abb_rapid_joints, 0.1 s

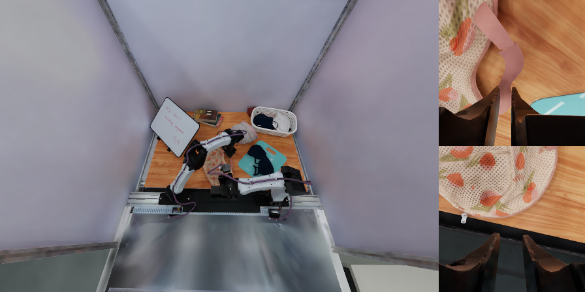R joints 92 90 62 -55 40 76, 77 -16 108, 65 12 -75, 22 -97 4, 27. L joints -49 134 115 -70 -11 -81, 294 -41 48, 14 11 -98, 53 -85 -1, 9. Camera -172 14 967, 51 2 -86, 2 -100 -1
T_ROB_R: MoveAbsJ [92.0,90.5,62.3,-54.9,40.3,75.9], vmax, fine, tool0;
T_ROB_R: g_MoveTo 26.5;
T_ROB_L: MoveAbsJ [-49.1,134.0,114.9,-69.7,-10.6,-81.1], vmax, fine, tool0;
T_ROB_L: g_MoveTo 9.2;

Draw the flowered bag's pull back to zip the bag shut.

T_ROB_R: MoveAbsJ [96.1,98.3,65.9,-53.6,46.7,83.3], vmax, fine, tool0;
T_ROB_R: g_MoveTo 25.9;
T_ROB_L: g_MoveTo 0.0;
